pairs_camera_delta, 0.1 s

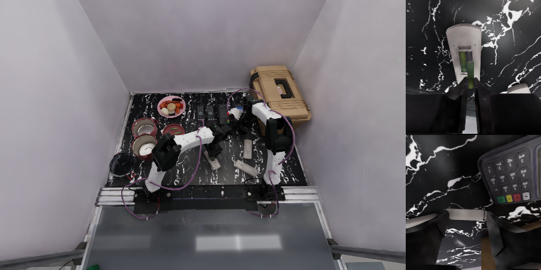R 272 -35 1083, -18 41 89, 45 -77 45, 61. L 62 121 966, -4 40 91, 90 -37 21, 9. Camera 952, 0 -50 -86

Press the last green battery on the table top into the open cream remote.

R: position x=+0 y=+0 z=+0 rotation rx=+0.1 ry=+0.0 rz=+0.0 grip=-6 | L: position x=-4 y=-1 z=+5 rotation rx=+1.5 ry=-2.2 rz=-0.6 grip=-9
